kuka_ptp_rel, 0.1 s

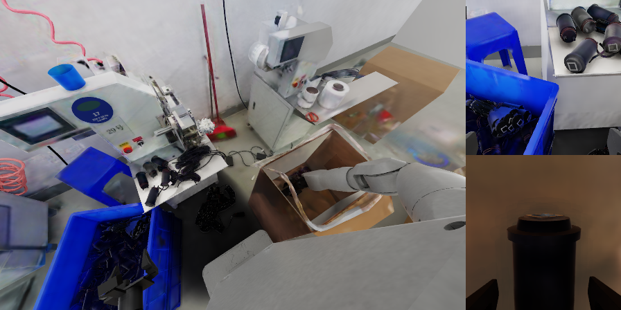R joints -21 -54 88 51 -2 16 15, 295 -504 -311, 13 23 -96, 99 -1 14, 62. L joints -51 1 17 -132 9 13 11, 315 326 130, 94 1 -35, 1 -100 -1, 89. Torso joints -327. Base. Head -30 58. Camera 182 22 741, 46 -27 -85, -49 -87 1

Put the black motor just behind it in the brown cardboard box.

R: PTP_REL {A1 -0.01, A2 -1.12, A3 0.00, A4 2.38, A5 0.00, A6 -0.68, A7 0.12}
R: GRIP(61.9)
